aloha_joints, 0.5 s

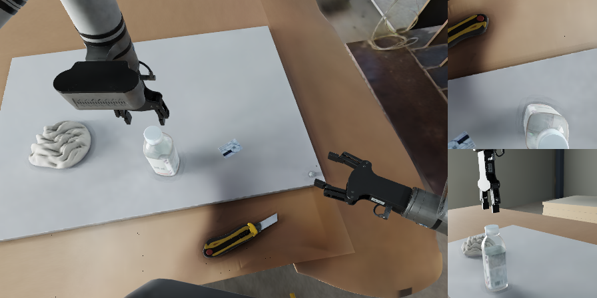R joints 30 55 -159 -76 -158 57 222, 363 -152 210, 37 89 -26, 92 -39 0, 62. L joints -79 -66 118 59 90 109 -44, 391 220 260, 0 0 -100, -14 99 0, 61. Camera 128 17 708, 44 8 -89, 17 -99 0
[-1.374, -1.154, 2.067, 1.026, 1.573, 1.896, -0.763, 0.97, 0.526, 0.951, -2.779, -1.334, -2.757, 0.996, 3.875, 0.98]

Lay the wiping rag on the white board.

[-1.374, -1.154, 2.067, 1.026, 1.572, 1.896, -0.763, 0.99, 0.306, 0.699, -2.620, -1.765, -2.538, 0.746, 3.724, 1.00]
